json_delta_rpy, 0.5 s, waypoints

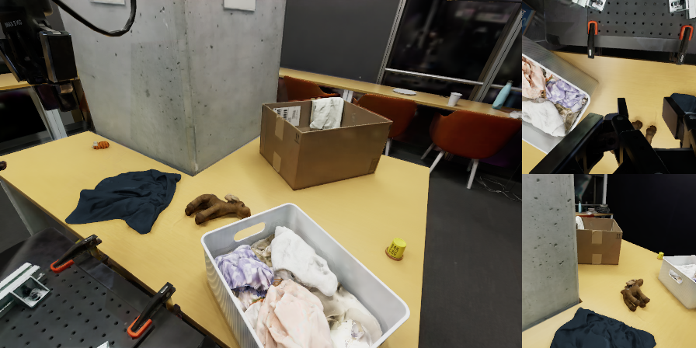R 338 30 487, 1 -16 -99, -11 98 -16, 39. Camera 173 -428 619, 74 42 -53, 53 -84 7

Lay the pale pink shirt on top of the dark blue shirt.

{"arm": {"position": {"x": 56.0, "y": -163.9, "z": -130.4}, "rotation": {"roll": 3.4, "pitch": -0.2, "yaw": -6.0}, "grip": 0.46}}
